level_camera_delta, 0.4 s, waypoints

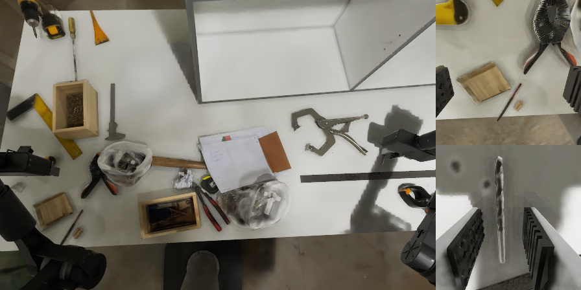R 650 848 193, 1 100 0, 92 -1 -40, 28. L -474 681 97, 2 100 0, 100 -2 0, 80. Camera 870, 3 97 25, 100 -3 0

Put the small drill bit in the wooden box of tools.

R499511501500500500498 L498500501
